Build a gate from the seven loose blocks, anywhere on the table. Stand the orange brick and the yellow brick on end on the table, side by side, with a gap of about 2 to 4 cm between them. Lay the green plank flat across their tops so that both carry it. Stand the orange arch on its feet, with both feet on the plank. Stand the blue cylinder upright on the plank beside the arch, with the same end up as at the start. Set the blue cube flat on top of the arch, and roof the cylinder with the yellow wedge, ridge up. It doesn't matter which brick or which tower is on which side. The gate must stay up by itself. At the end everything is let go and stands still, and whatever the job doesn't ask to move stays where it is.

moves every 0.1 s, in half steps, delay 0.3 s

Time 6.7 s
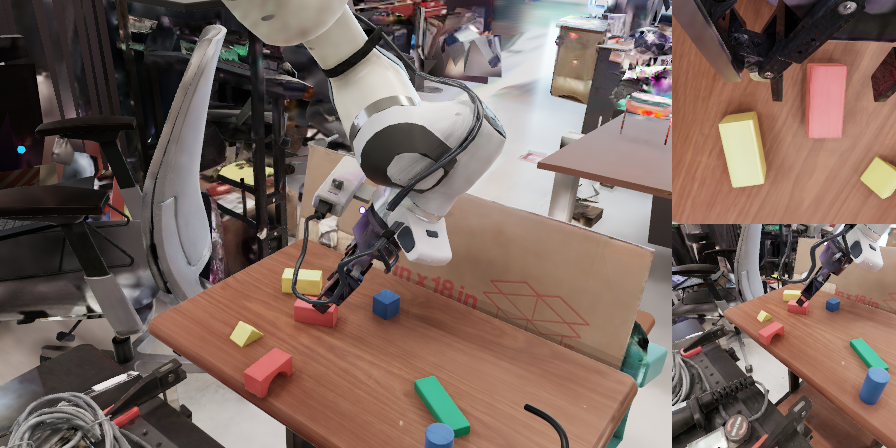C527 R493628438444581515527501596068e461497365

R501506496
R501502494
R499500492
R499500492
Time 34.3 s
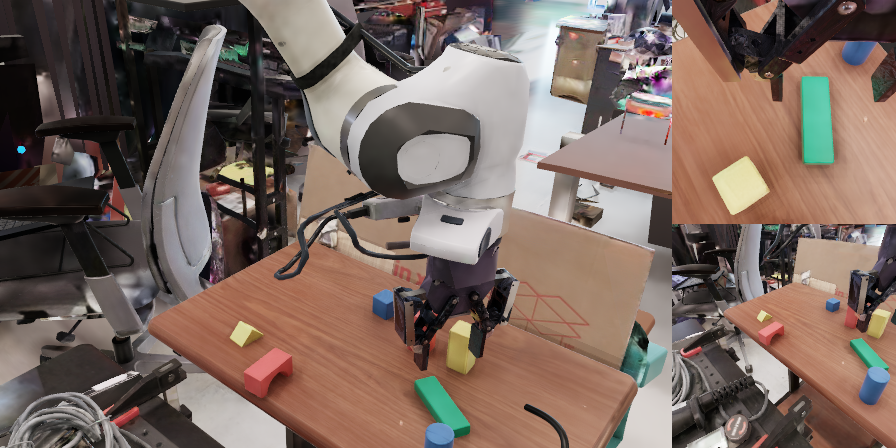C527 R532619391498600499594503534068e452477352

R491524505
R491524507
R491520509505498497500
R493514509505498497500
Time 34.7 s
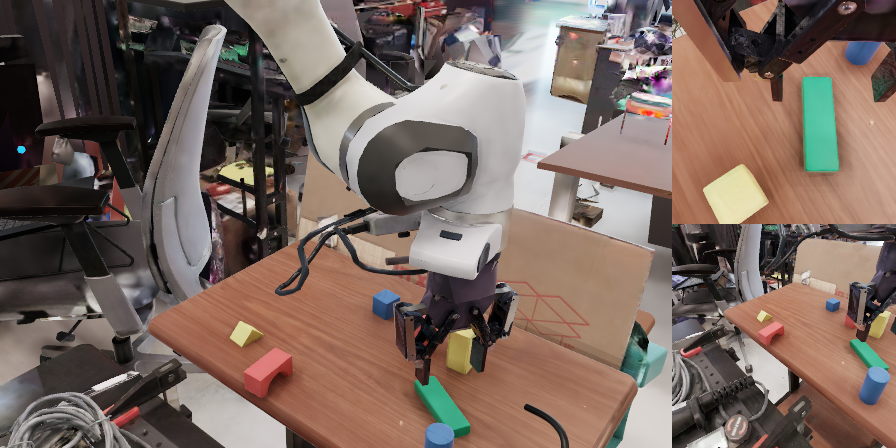C527 R532622389498600497594502533068e453479354

R493508509505498497500
R495504509507498497500
R495502509507498497500
R493502509507498497500
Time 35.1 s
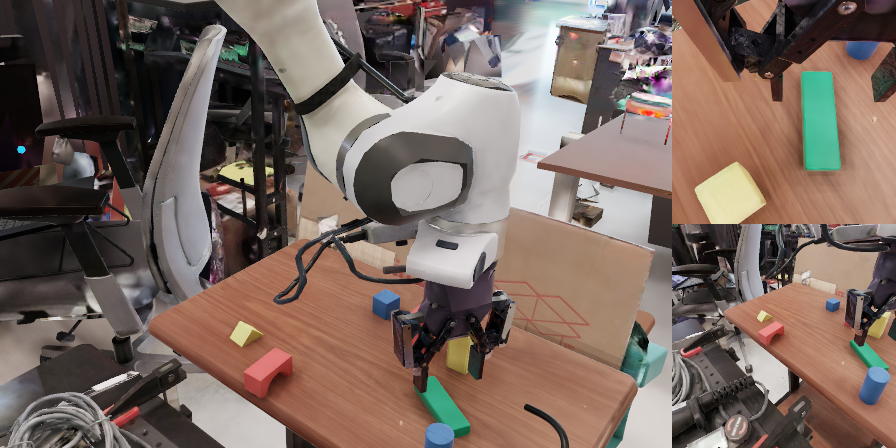C527 R532624389499600497594502533068e453480355

R491502505
R492502499
R493500495
R495498493
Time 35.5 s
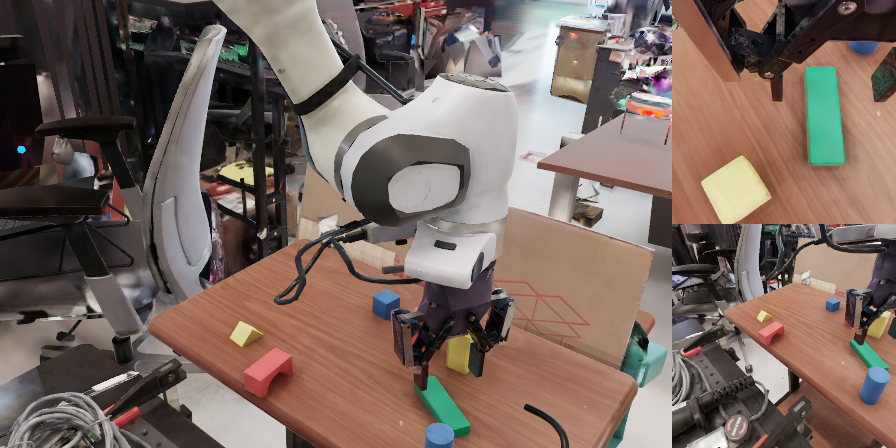C527 R532625391500600499594500533068e454480355

R497494495
R496492499
R496492501
R495492503
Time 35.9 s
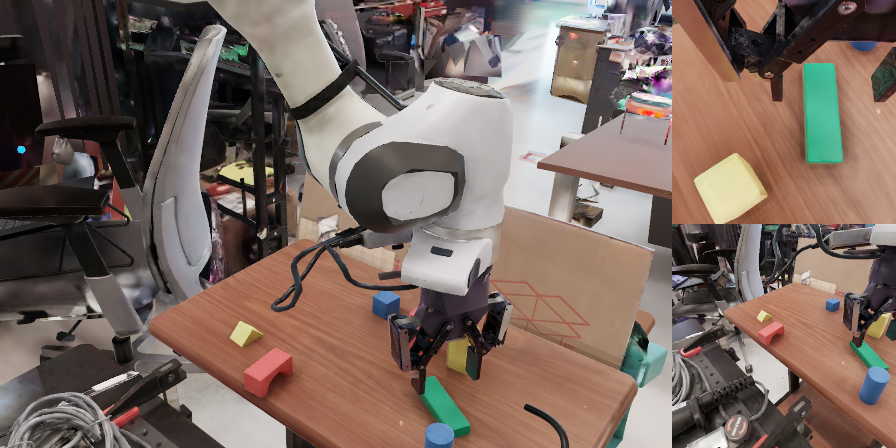C527 R531626390501600499594500534068e454480355

R496494501
hold
hold
hold
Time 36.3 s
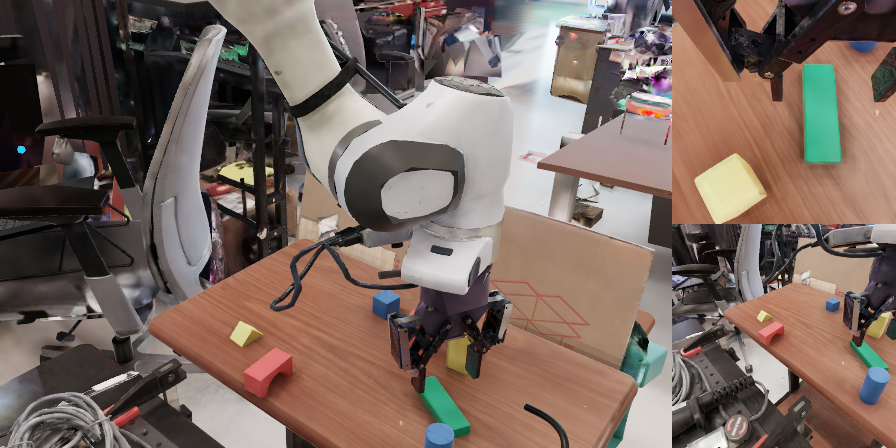C527 R531625391501600500594499534068e454479354

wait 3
R507524507
R514546512
R516558512
R521564511
R521556507
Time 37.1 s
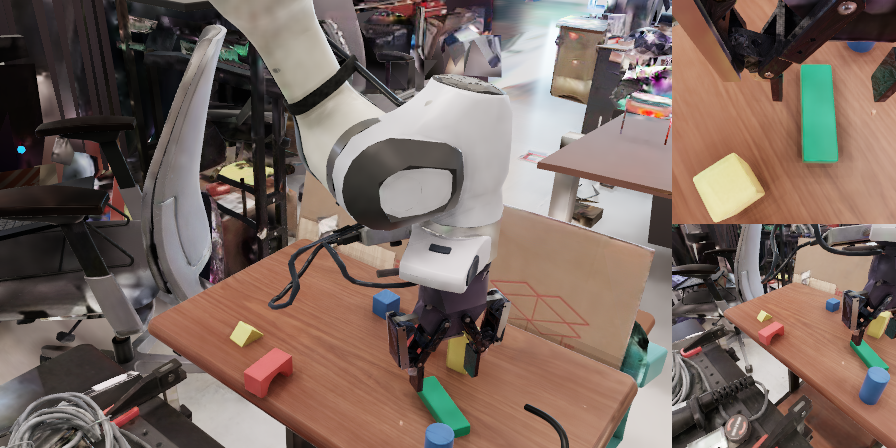C527 R530625391500600500594500534068e454480355

R520546505
R516532502
R512522502
R512516502
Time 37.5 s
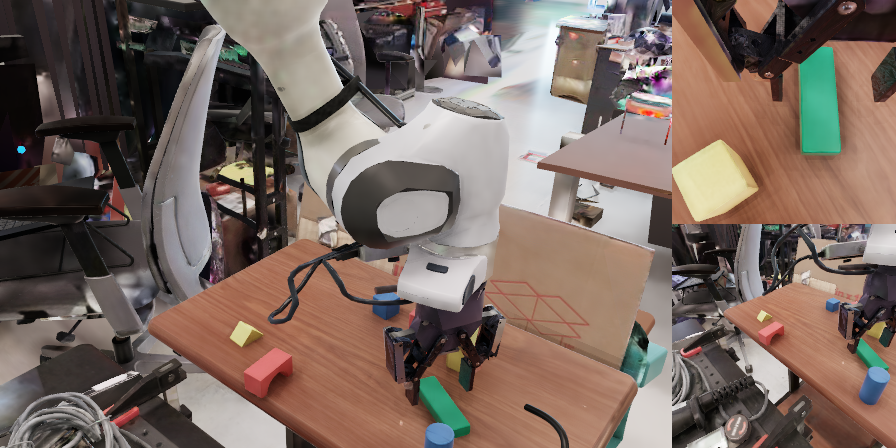C527 R530631391499600500594501534068e456482357

R510514501
R510514501
R510514501
R510514499500500498460
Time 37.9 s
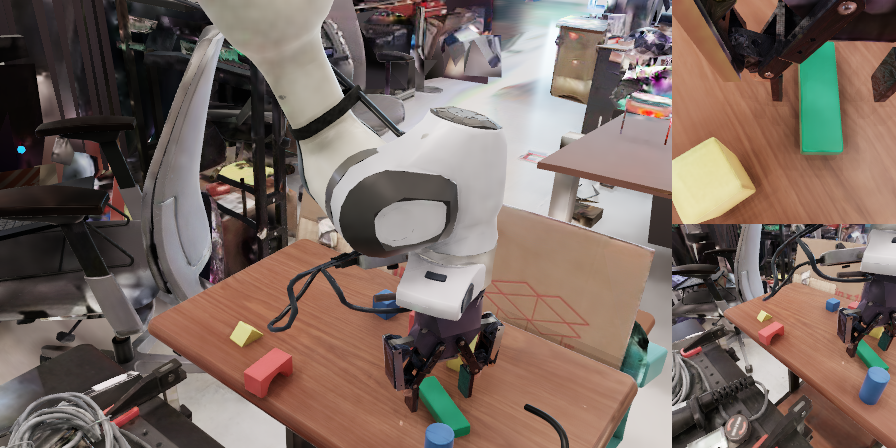C527 R530633391499600500594501534068e456484357

R510514499500500498460
R508514499500500498460
R508510501500500498460
R506506503500500500460
R505502505500500500462
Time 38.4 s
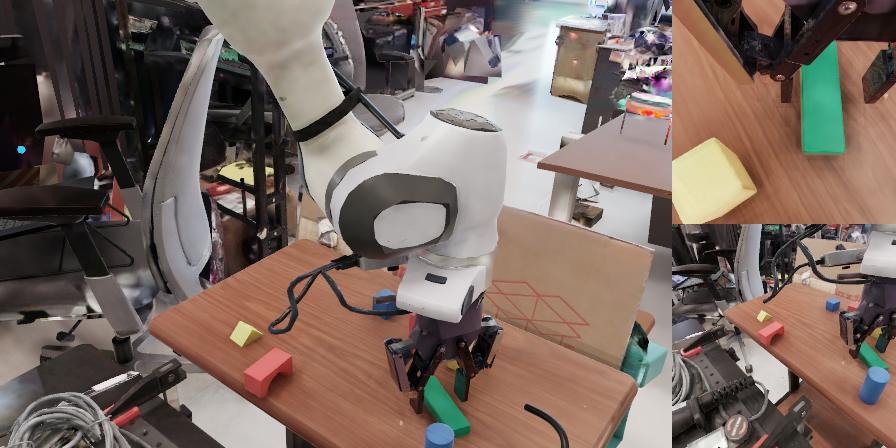C527 R530633390500600500594500534047e457484357

R505480505500500500471
R501460504500500500472
R500418502500492500472
R496378497498486502490
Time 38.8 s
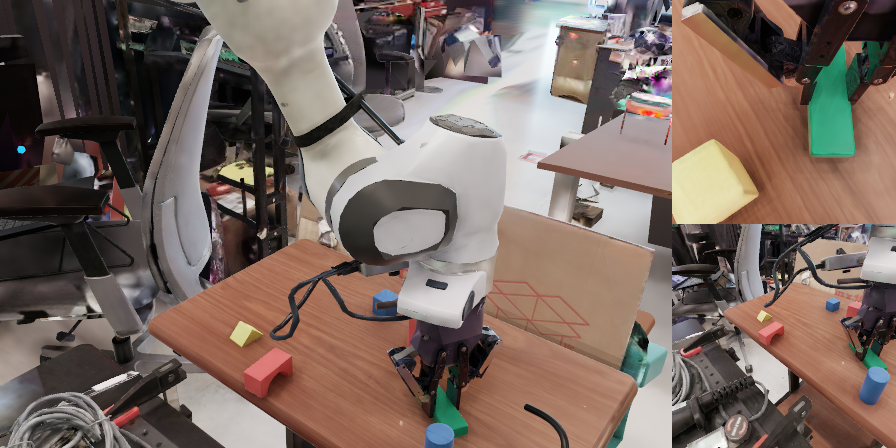C527 R531634391500600500594499534029e457484357

R488352496497472504490
R480340495497462504490
R478366513497456504490
R476398529497452504490
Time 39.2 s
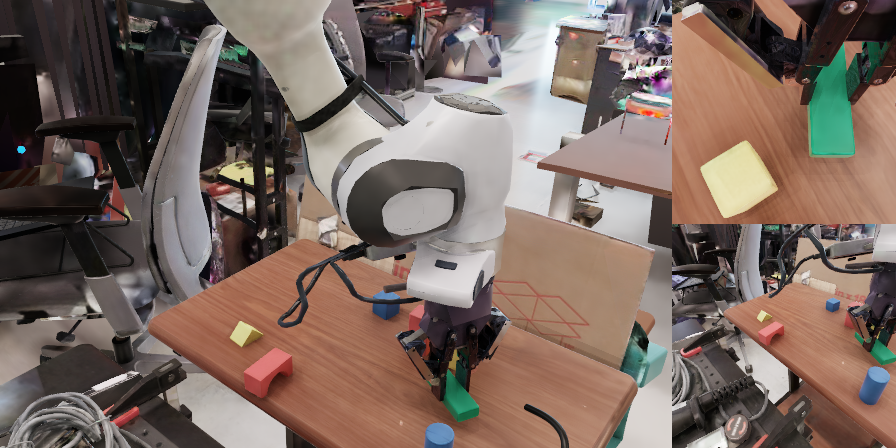C527 R534624393503600501592497540029e455480355

R479446547495454503490
R489484565493456503490
R496504570493462503490
R504518569492466503490
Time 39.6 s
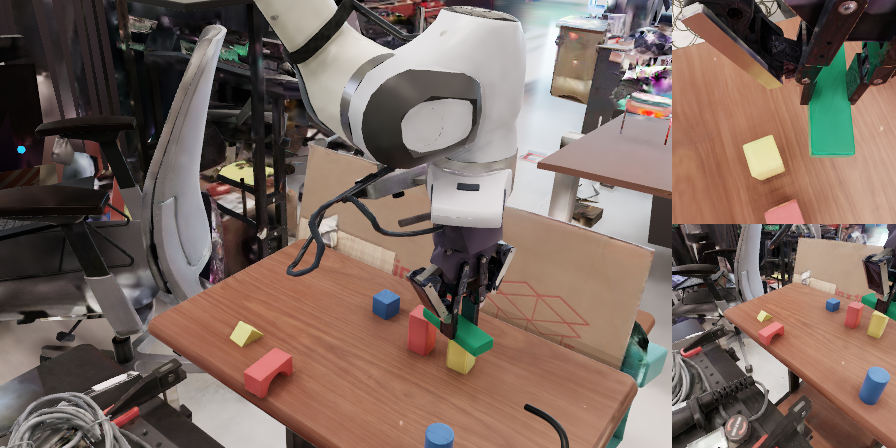C527 R534607399503600503581496559029e450474350

R509524562492470501490
R513524552492474501490
R512520542492478501490
R512514530493482503490
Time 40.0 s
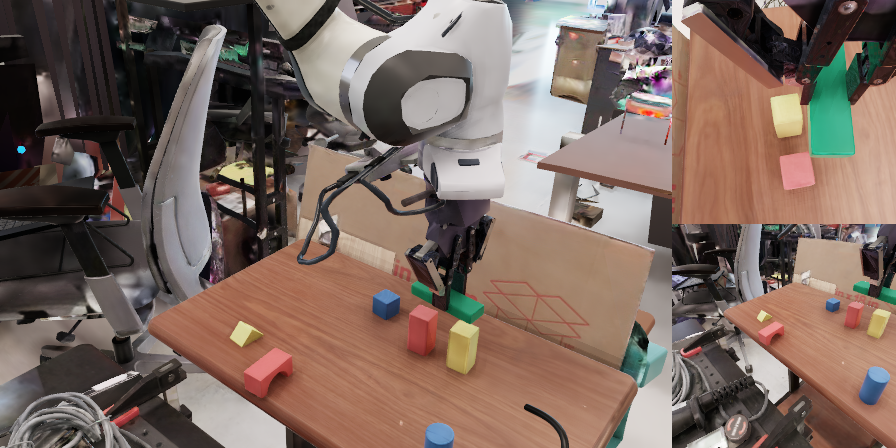C527 R534608410503600504569495573029e451476353

R510514516493488503490
R505514505493492503490
R503516496493496503490
R499518496493496503490
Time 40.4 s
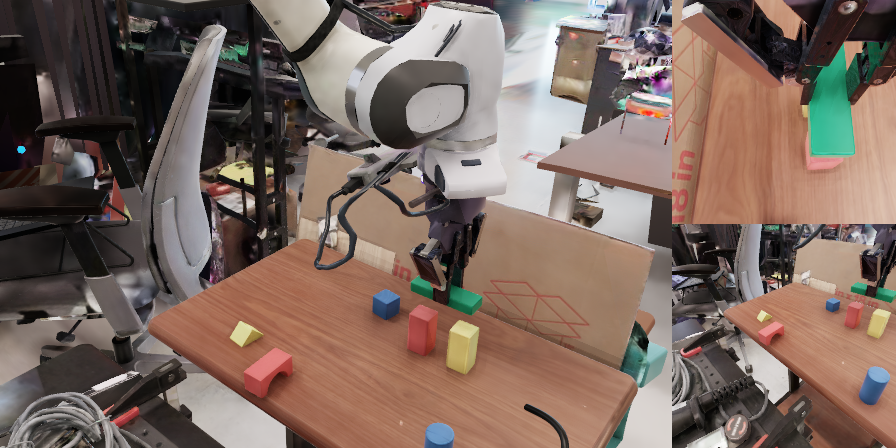C527 R535611417503600504561495579029e453481357

R497518495493498503490
R498516498495498503490
R498512498
R498506498
